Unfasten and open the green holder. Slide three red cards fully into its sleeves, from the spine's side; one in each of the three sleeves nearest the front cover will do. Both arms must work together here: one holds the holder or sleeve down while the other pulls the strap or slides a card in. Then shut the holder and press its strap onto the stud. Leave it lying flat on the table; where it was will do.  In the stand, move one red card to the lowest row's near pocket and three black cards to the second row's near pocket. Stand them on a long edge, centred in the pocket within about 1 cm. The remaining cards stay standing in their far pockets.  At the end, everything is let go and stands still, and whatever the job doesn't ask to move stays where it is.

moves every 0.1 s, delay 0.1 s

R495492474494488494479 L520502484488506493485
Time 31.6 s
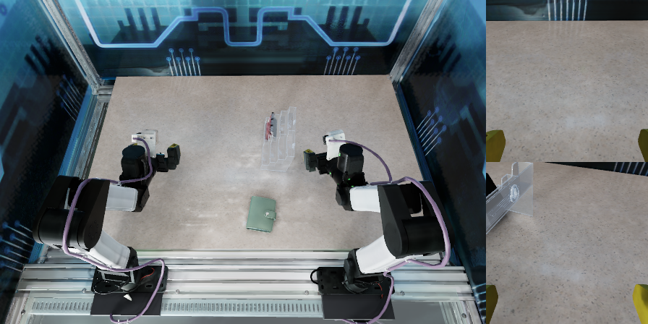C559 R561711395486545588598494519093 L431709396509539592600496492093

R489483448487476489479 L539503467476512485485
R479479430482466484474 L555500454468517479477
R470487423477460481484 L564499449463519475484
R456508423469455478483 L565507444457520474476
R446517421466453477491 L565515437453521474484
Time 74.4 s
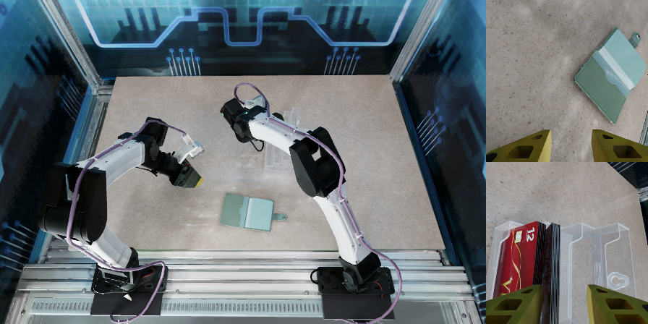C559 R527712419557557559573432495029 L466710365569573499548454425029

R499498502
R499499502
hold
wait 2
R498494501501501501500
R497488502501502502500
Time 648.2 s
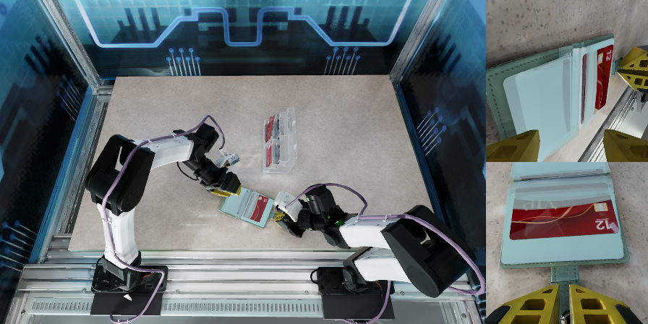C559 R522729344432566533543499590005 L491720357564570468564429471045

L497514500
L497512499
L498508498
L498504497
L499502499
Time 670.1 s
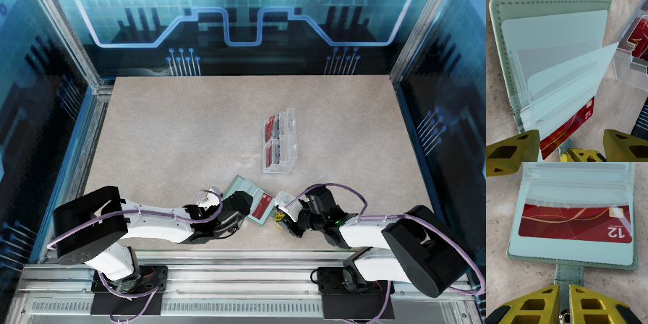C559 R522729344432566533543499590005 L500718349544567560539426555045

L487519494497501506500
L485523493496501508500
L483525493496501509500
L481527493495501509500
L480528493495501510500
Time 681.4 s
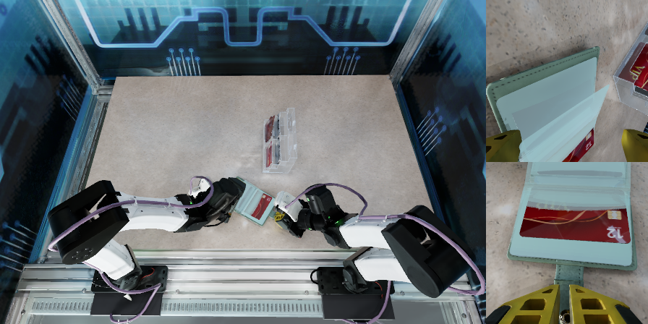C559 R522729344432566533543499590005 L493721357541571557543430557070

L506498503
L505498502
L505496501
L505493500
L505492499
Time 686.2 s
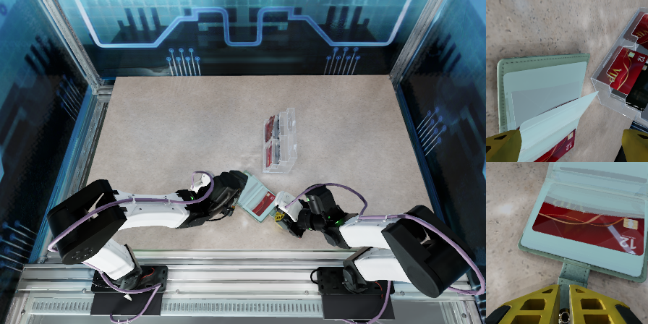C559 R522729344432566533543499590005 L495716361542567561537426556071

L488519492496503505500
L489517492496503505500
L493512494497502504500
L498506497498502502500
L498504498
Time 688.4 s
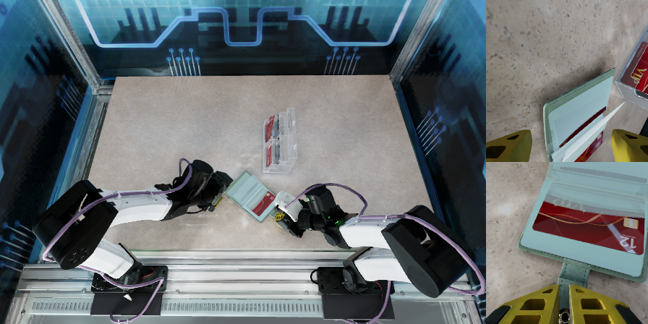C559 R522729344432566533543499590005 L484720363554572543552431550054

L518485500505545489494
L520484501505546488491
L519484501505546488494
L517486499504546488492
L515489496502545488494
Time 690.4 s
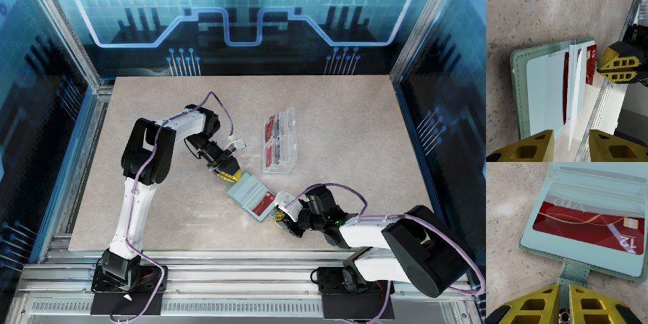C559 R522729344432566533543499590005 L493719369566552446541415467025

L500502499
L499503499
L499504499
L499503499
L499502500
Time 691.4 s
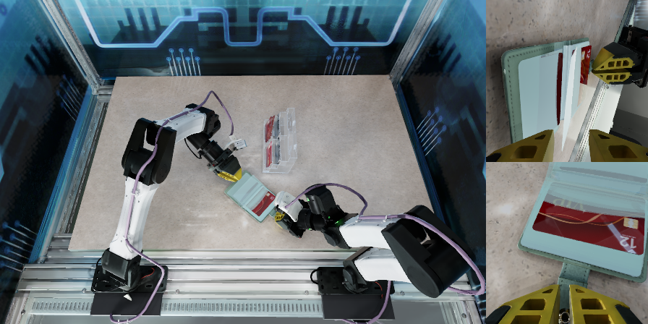C559 R522729344432566533543499590005 L494718369567550446541414470025

L499502500
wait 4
L502503499499501499500
L504505498
L505505497499501497494
L508503497499502496494
L509501497499502495495
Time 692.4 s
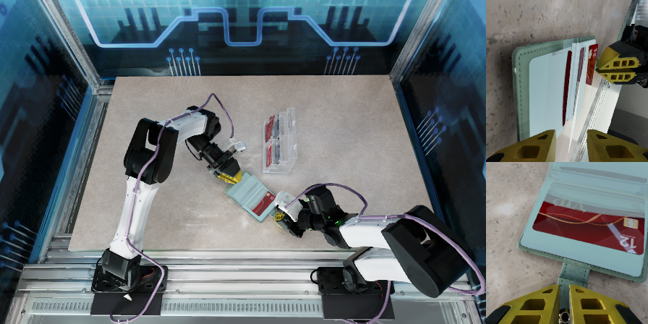C559 R522729344432566533543499590005 L494720368567550444542413472021

L509501498500502494500
L509498499501501494500
L509495500502501495500
L509496499503501495500
L510497499503501496500
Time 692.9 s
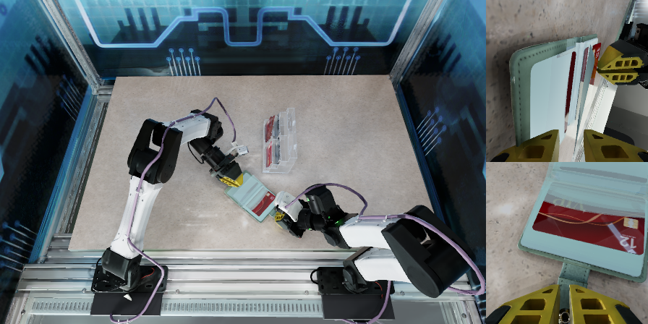C559 R522729344432566533543499590005 L495723366567547442540412475017

L509498499503500496500
L509498499502500496500
L508497499502500497500
L509496499502500497500
L508496499502500497500
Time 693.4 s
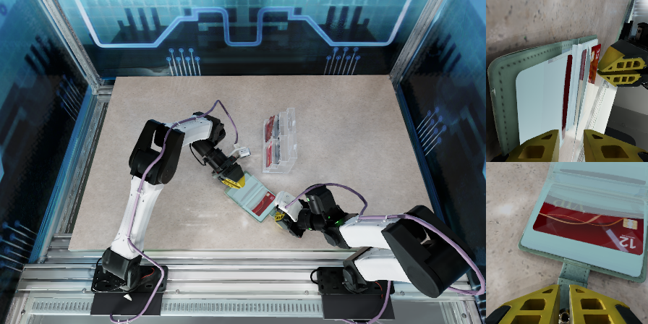C559 R522729344432566533543499590005 L497724365567546442539411474017

L507496499503500497500
L506496500503500498500
L506495500503501498500
L505495500503501498500
L505495500504501498500
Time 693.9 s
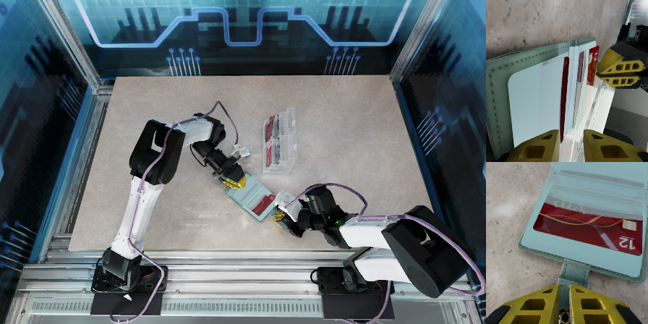C559 R522729344432566533543499590005 L497724365568545442538411476017

L505495500504501498500
L505496500503501498500
L504496500503501499500
L503496501
L503496501
L502496501
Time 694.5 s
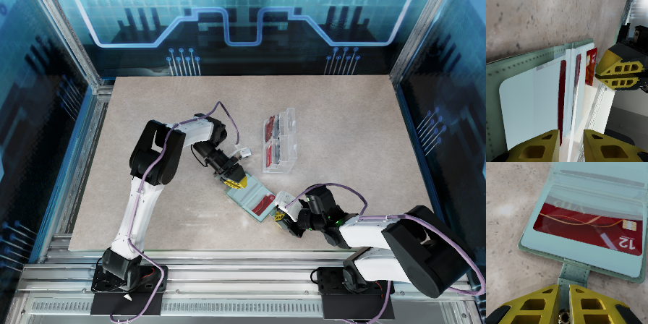C559 R522729344432566533543499590005 L498724365568545442537411474017

L500497502
L497497503
L497497503
L497497503
L498497502501500500495
L498497502501500500495
L499497501501500500495
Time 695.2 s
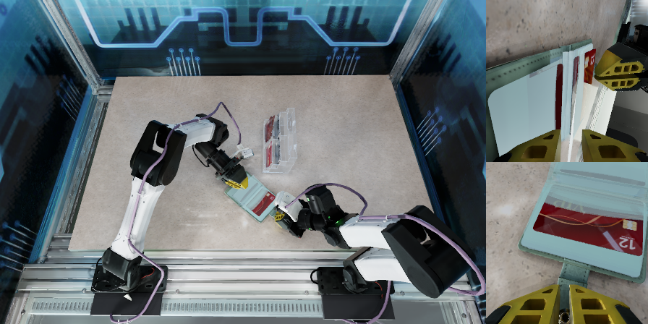C559 R522729344432566533543499590005 L499724365568546442537411473014

L499497501
L499498500
hold
hold
hold
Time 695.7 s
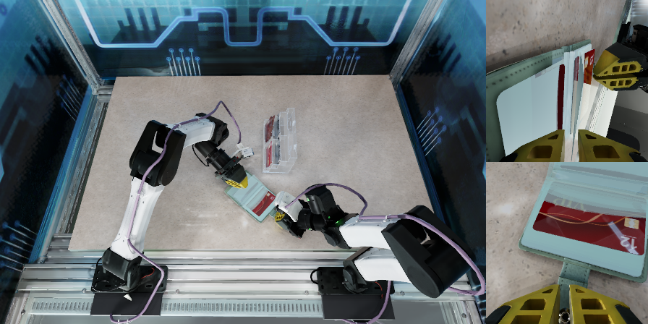C559 R522729344432566533543499590005 L499723365568546443537411472010

L499500500499500500495
L499500500499500500495
hold
hold
hold
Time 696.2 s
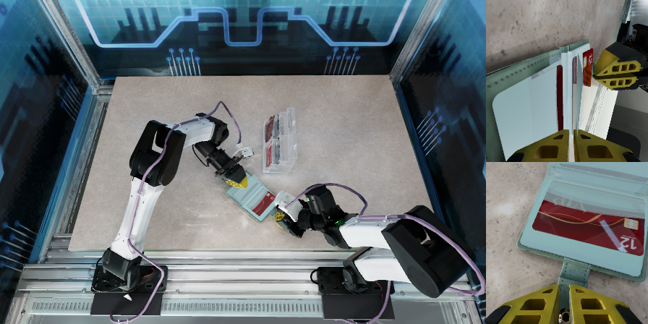C559 R522729344432566533543499590005 L499723365568546442536411471004

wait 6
L498500501
L498500502
L497500503
L497501503
L496502504
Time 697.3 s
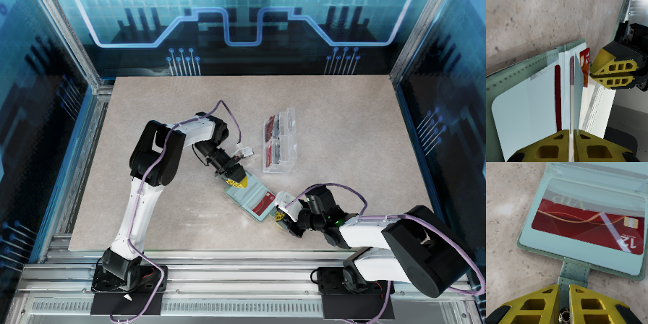C559 R522729344432566533543499590005 L499722364567546442536411473003

L495502504
L495502505
L495503505
L496503505
L496503505
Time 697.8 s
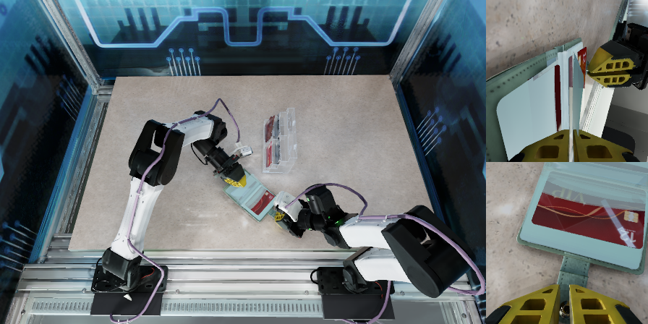C559 R522729344432566533543499590005 L498721365568545442537411474003

L495503506
L496504505
L497504504
L499505503
L499505503
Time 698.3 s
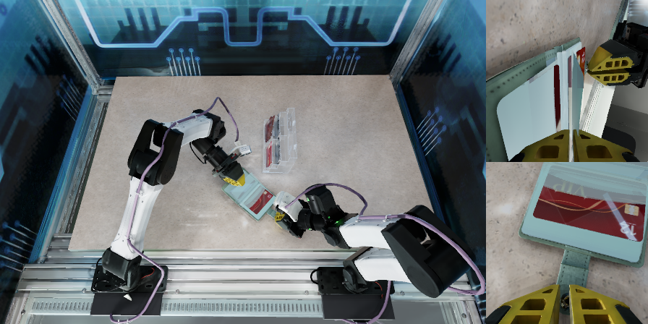C559 R522729344432566533543500590005 L497720365567545442537411473003

L499505503
L499505503
L500505503
L500505503
L500505502
L500503502
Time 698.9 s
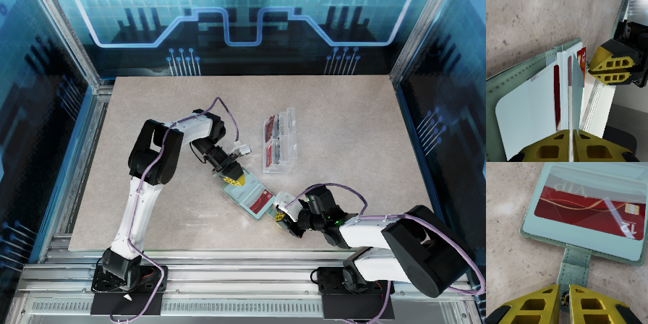C559 R522729344432566533543500590005 L497721366567545442537411473003

L500502502
L500502502
L500502502
L500502502
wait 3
R500496500
R499492500
R499488501
R499484502
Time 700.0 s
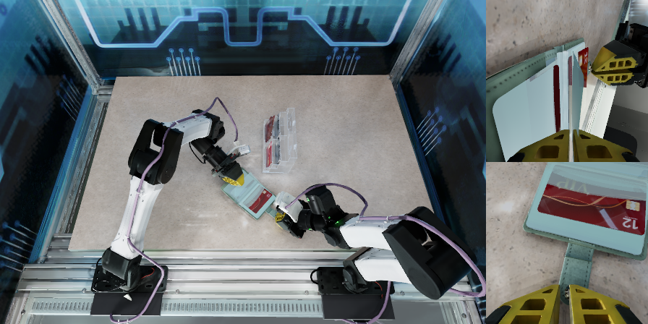C559 R523729343433567532544500590005 L496722367568546442537411473003

R497477506 L503499497
R494470510504500503500 L504498494
R490466513506500504500 L504498494
R488465513506499505500 L503498495
R484471514505497505509 L501498491499497500500
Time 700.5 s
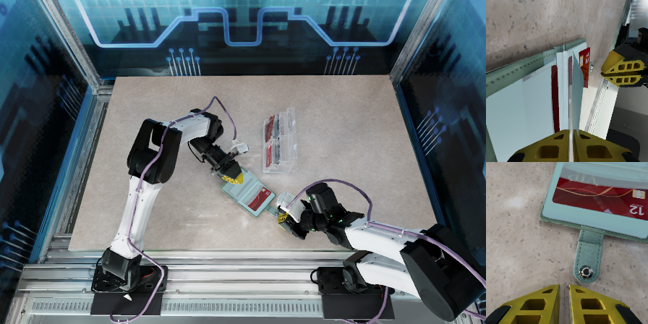C559 R524727341435570530544502590005 L496722368568546444537411472003

R480474515505495505509 L500498488499493500500
R476478516506492506515 L498497484499490500500
R473480515506490506510 L496494486500489501500
R470480516507489507514 L497494488500488501500
R466476518509488509509 L497494490501488501500
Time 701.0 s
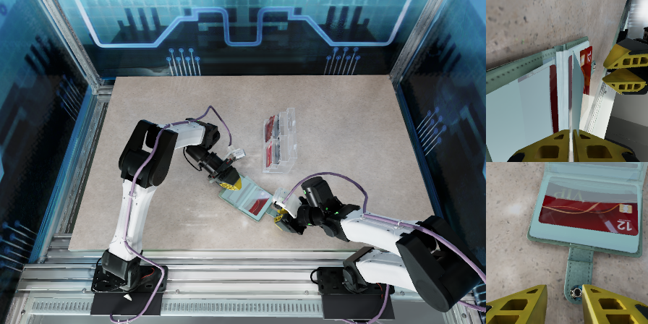C559 R522726343436573525541504591025 L495723363573545449538411476003

R464474520510488511514 L497494490501487501500
R464473521511488512510 L497494490501487500500
R468472519511490511506 L497494491501486500500
R473471517511492511500 L497494492501486500500
R477471515511494511500 L498494493501487500500
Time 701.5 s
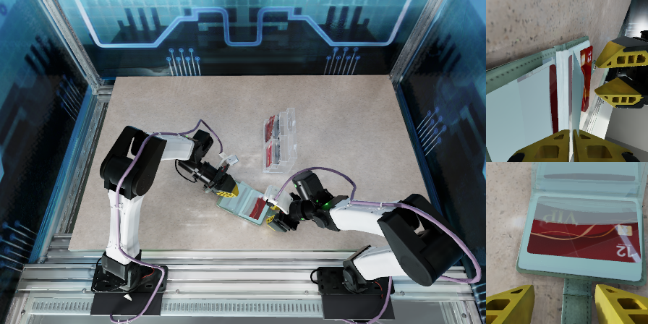C559 R517727345434573519533506594041 L493723358580546460542411482003

R479473514510495510500 L499494495501488500500
R480474514510495510500 L499494497502490500500
R480474514510495510500 L499495496502490500500
R483477513509496509500 L498495496502490500500
R488483509507497507500 L497495495503490500500
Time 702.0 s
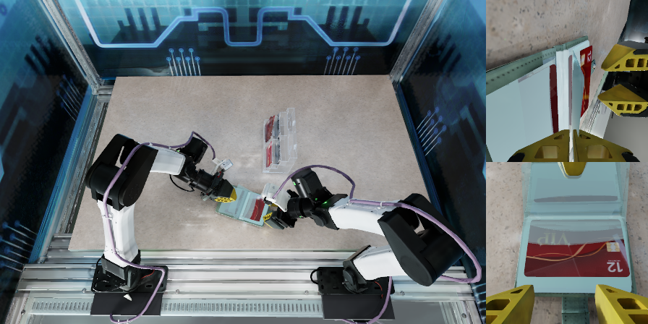C559 R514723347430569520530503595041 L492723354584545470544411489003

R493490505504499504500 L499495497503493501500
R497495503 L500495500503495501500
R499497502 L500495501503497501500
R500498501 L499496501503498500500
L499496501504498500500
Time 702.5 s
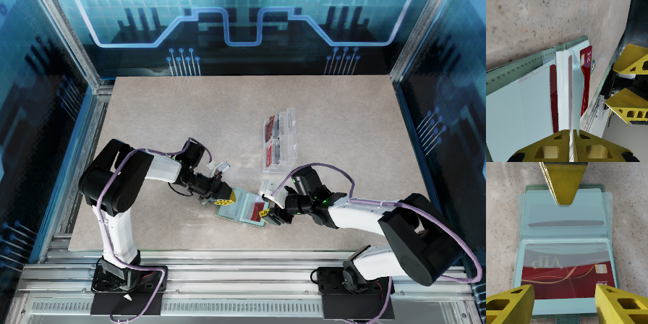C559 R511720348427565521528500596041 L491723353585545474545411493003

L499496501504498500500
L499496501503498500500
L500496502
L501496502
L502496501
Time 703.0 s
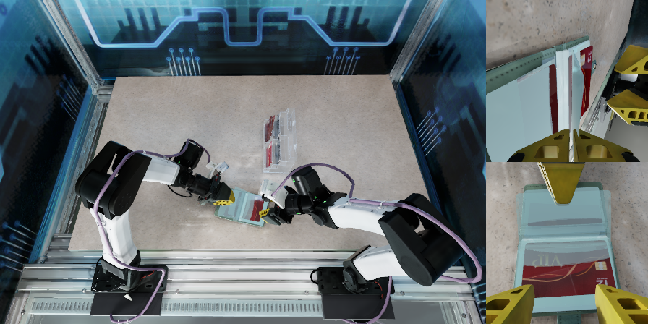C559 R511720348427565521528500596041 L491723353585547477547412493003

L501496500
L501497500
R501502500 L501498499
R501502500 L501498499
R501502500 L501498499
R501502501 L501498499
R501502501 L501498499
R501501500 L501498499
R501501500 L501498499
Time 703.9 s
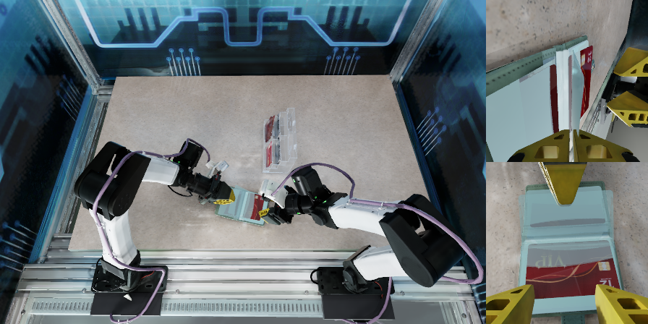C559 R511720349427564522528499596041 L491722354585547478546412491003

hold
hold
hold
hold
hold
hold
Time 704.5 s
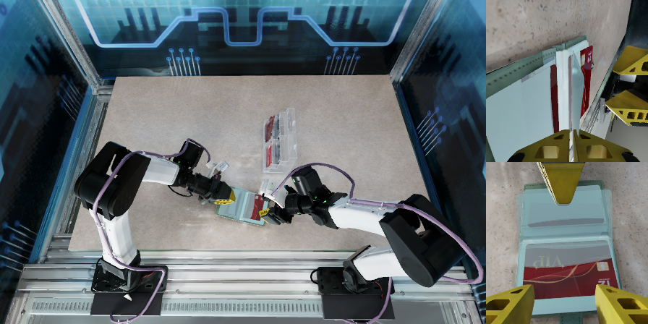C559 R511720349427564522528499596041 L491722353586547478546412491003

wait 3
R498505500
R496509501
R494513502
R493514503
R494509504
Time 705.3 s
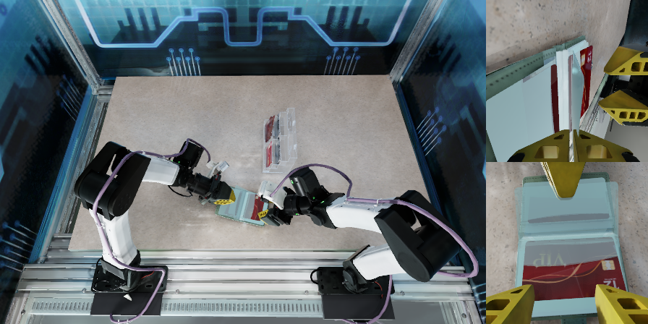C559 R510722348428566520528501596041 L491722353586546477545411492003

R496506504
R497506504
R498508502
R499510501
R500510500
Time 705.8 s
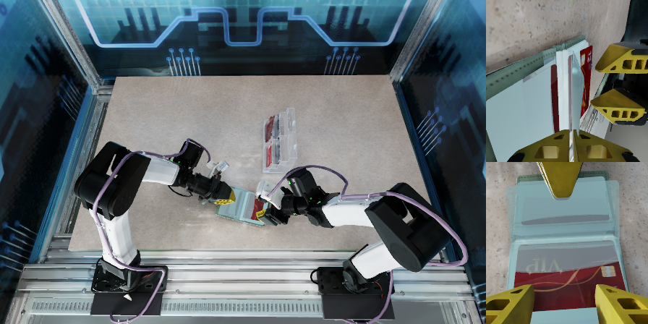C559 R509724350427565521528500596041 L491722353586546477545411491003

R501511499
R501512498
R502513497
R503513496
R503511495
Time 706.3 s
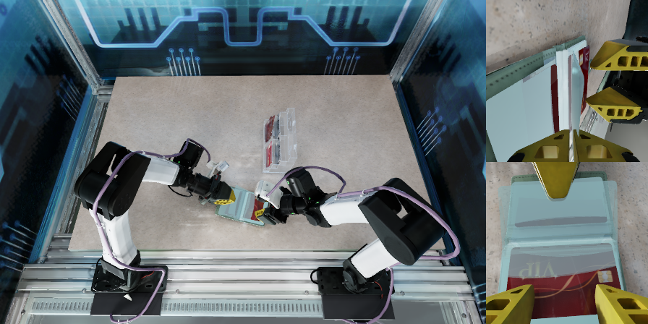C559 R508725351427564522528499596041 L491722353586546477545411491003

R504511494
R505511493
R505511493
R505511493
R504511493
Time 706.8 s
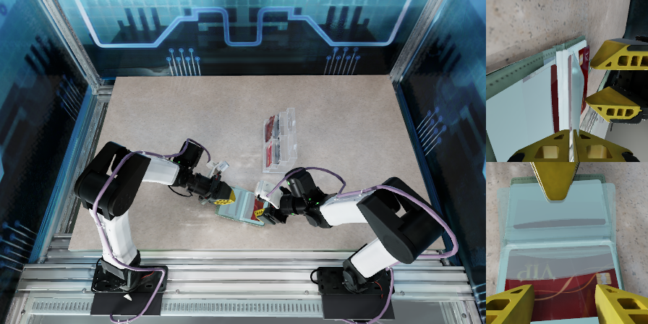C559 R508725351426563523528498596041 L491722353586546477545411491003

R504511494497499498500
R504510494497499497500
R505509493497499497500
R505508493497500497500
R505508493497500497500
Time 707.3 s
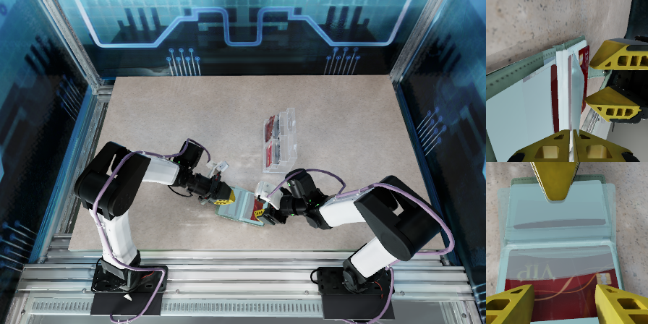C559 R508726351425562524528497596041 L491722353585547478546412490003

R505508494496500497500
R505508494496500497500
R505509494497500497500
R506511494497500497500
R507512494497500497500
R508514494497500497500
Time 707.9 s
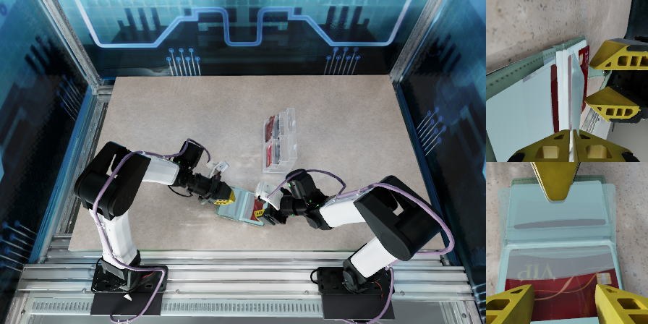C559 R508726351425561524528497596041 L491722353585547478546412490003

R508514494496500497500
R508513494496500496500
R508513493496500496500
R508513493496500495500
R508513493496500495500
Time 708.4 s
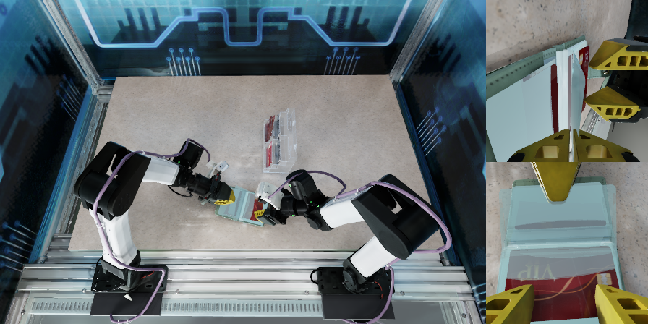C559 R508726351424560524528497596041 L491722353585547478546412490003

R508513493496500495500
R508513493496500495500
R508513493496500495500
R508513493496500495500 L500499500
R508513493496500495500 L499499500
R508513493496500495500 L498498500
R508513493496500495500 L498498501
R508513493496500495500 L498498500
R508513493496500495500 L498498500
R508513493496500495500 L497497500
R508513493496500495500 L497497500
R508513493496500495500 L496497500
R508513493496500495500 L496497501
R508513493496500495500 L495496501
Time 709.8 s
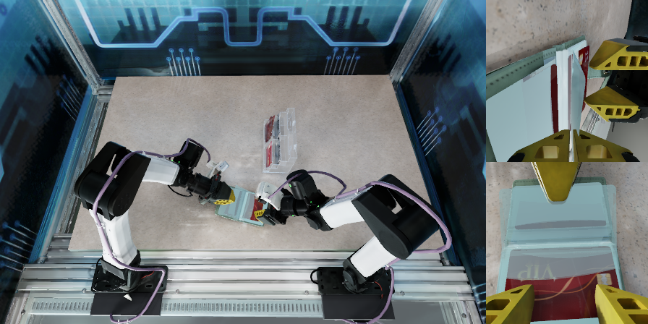C559 R508726351424560524528497596041 L491722353585547477546412490003

R508513493496500495500 L495496501
R508513493496500495500 L494496501
R508513493495500495500 L493496501
R508514493495500495500 L493497501
R508514493495500495500 L494497501
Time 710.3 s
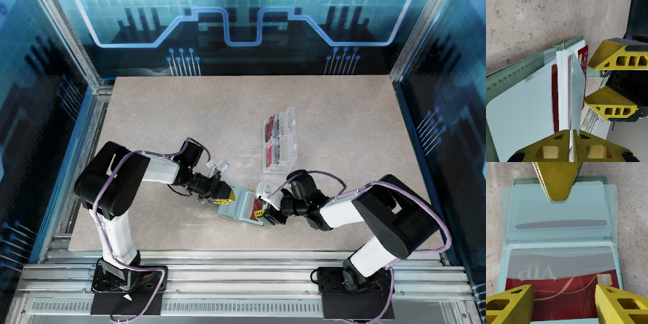C559 R507726351423560524528497596041 L491722353585547477546412490003

R509514493495500495500 L494498500
R509514493495500495500 L494498501
R509514493495500495500 L494498501
R509514493495500494500 L495498501
R509515493495501494500 L496500500
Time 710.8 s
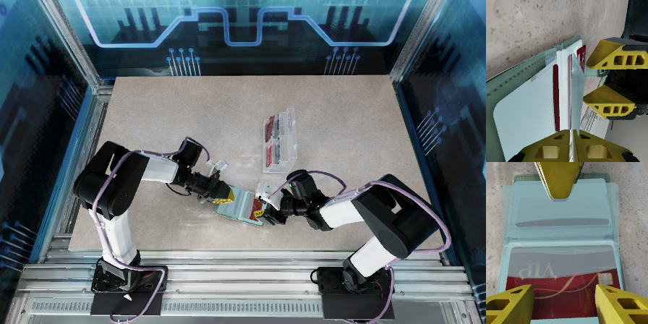C559 R507725351423559524527497596041 L490721354586546477545411490003

R510515494496501494500 L498500500
R510515494496501494500
R510515494496501494500
R510515494496501494500
R510515495496501494500 L499500500
R510515495496501494500 L499500500
R510515494496501494500 L499499500
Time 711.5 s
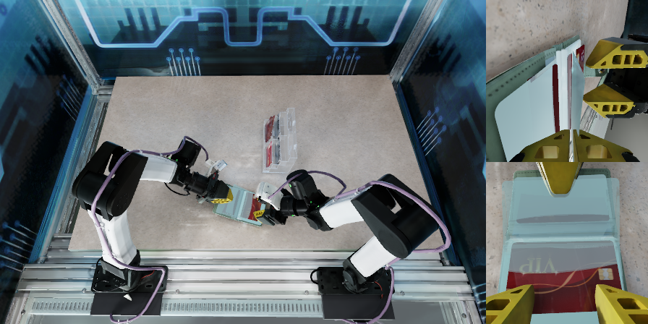C559 R507725351423559523527497596041 L489721354586546477545411490003

R510515495496501494500 L500498500
R510515495496502494500 L500498501
R511515495496502493500 L500498501
R511515495496502493500 L500497501
R511515495496502493500 L500496501
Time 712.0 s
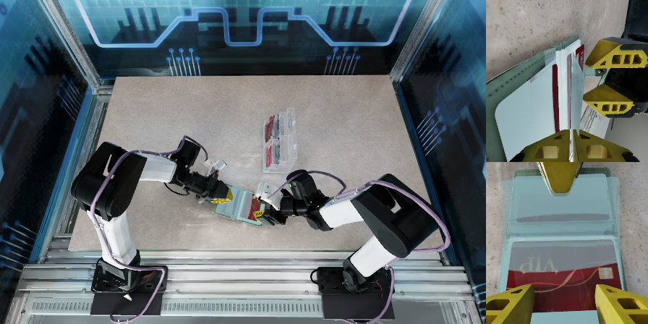C559 R507725351422559523527498596041 L489720353586546477545411490003

R511515495496502493500 L500496501
R511515495496502493500 L501496501
R511515495496502493500 L501495501
R511515495496502493500 L502495501
R511515495496502493500 L502494501
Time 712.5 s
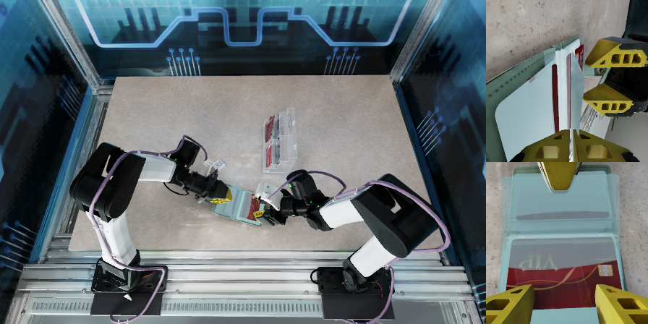C559 R507725350422559523526498596041 L489720353585547477546412491003

R511515495496502493500 L502494502
R511515495496502493500 L502493502
R511515495496502493500 L502493502
R511515496496502493500 L502493502
R511515495496502493500 L502494501
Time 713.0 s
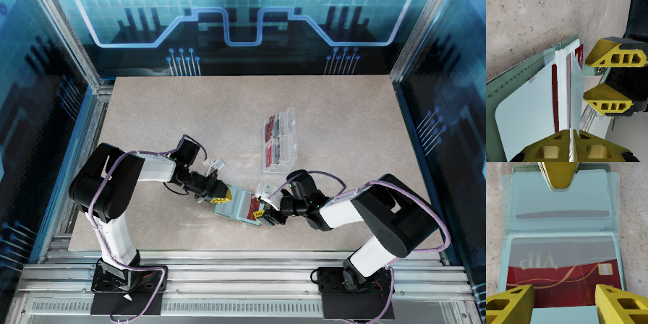C559 R507725350422558523526498596041 L488719353585548477547412491003

R511515495496502493500 L503494502
R511515496496502493500 L503494502
R511515496496502493500 L503494502
R511515496496502493500 L503494502
R511515495496502493500 L503494502
R511515496496502493500 L503495502
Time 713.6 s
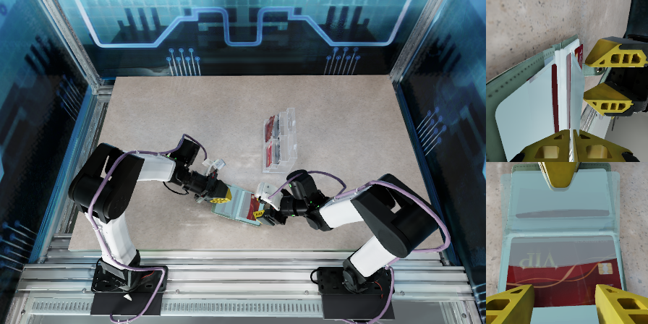C559 R507725350422558522526498596041 L488719353585548477547412491003

R511515496496502493500 L502495501
R511515495496502493500 L502495501
R511515495496502493500 L502496501
R511513496496502493500 L502498501
R510510496496502493500 L502500500
R509508496496502493500 L503502501
R508505496496502493500 L503503501
R507503497496502493500 L503505500
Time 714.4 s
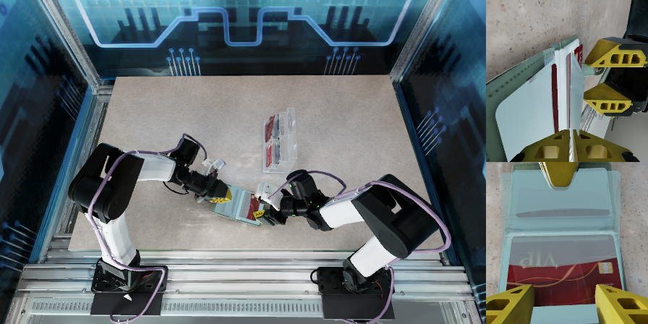C559 R507725350422559522526498596041 L488719353585548477547412492003

R506500498496502494500 L503507500
R505496499497502494500 L503508501
R504493500498502495500 L503510501502501498500
R503489501499501496500 L503511500502501498500
R501484503 L503513500503501499500
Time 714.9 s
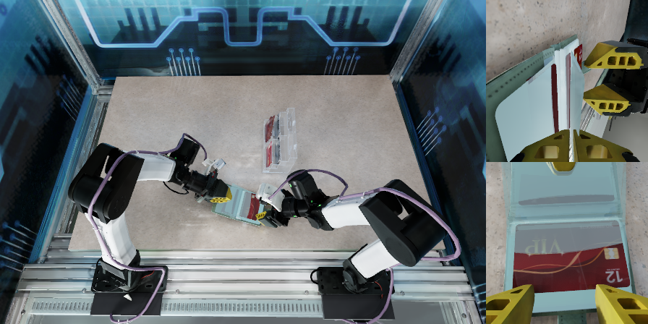C559 R509726349425563521527500596041 L488719353585547477547412493003

R499481504 L502514499
R498480505 L502516498
R496480507503500502500 L501518497
R494476510505500503500 L500519497
R492471513507500504500 L500520496
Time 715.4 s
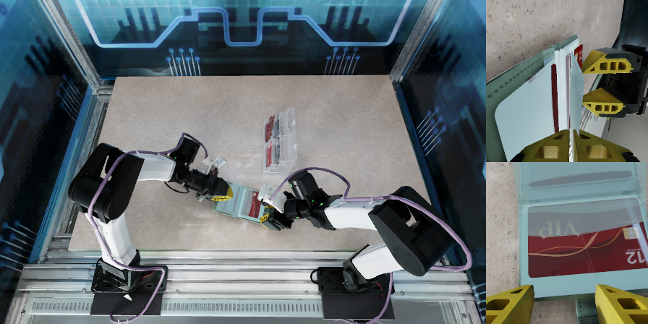C559 R512726346429569518529504596041 L489717354586545477544411492003

R492470513507500505500 L500520496
R491472513507499505500 L499521496501501503500
R490474514507499505500 L498523496501501504500
R490475514507499505500 L498523497501501504500
R489474514508499506500 L497521496500500505500
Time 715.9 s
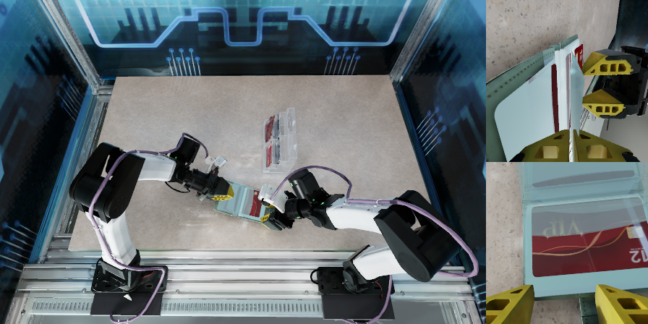C559 R512725345431570518529505596041 L490717355587543477542410491003

R487472517509499507500 L495517495500500505500
R487471518510499508500 L495514495500500505500
R488473517509499507500 L496511497500500505500
R491480512507499506500 L497509498500499505500
R494488507504499504500 L497507498499499504500
